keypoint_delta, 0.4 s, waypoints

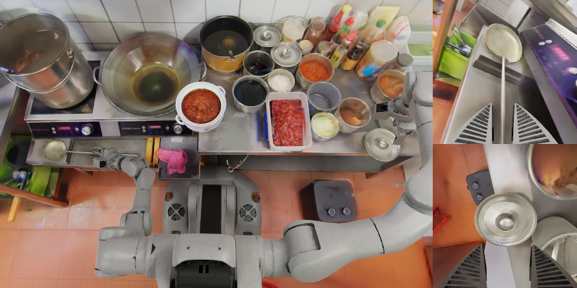R 670 987 405, 33 94 -5, 19 -1 98, 68. L -626 1366 457, -82 45 36, 8 -53 85, 29. Camera 1405, 0 94 35, 100 0 0

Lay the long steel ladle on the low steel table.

R500500500500500496501500505 L527473487500498502500503494
